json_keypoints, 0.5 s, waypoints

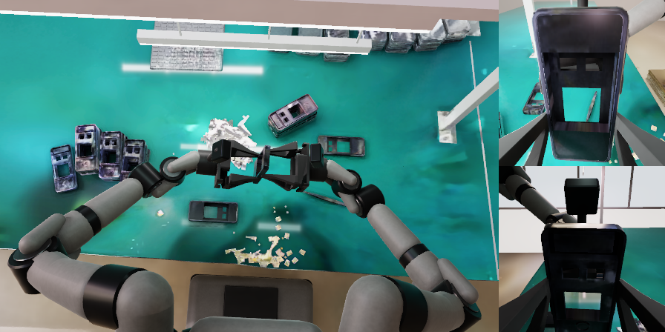R 390 -6 213, -2 99 15, 100 2 -1, 54. L 390 20 185, 3 -99 -17, -100 -3 0, 54. Camera 76 19 1169, 31 1 -95, 7 -100 1
{"right": {"points": [392.2, -124.5, 194.2, 353.2, -6.6, 212.8, 427.2, -5.3, 212.3]}, "left": {"points": [386.8, 138.0, 205.1, 352.8, 18.8, 185.2, 426.8, 20.7, 185.3]}}

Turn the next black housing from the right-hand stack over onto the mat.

{"right": {"points": [393.4, -121.5, 193.5, 342.0, -4.9, 215.6, 438.4, -2.3, 215.6]}, "left": {"points": [385.6, 138.5, 208.7, 357.2, 19.7, 186.1, 420.9, 21.5, 186.4]}}
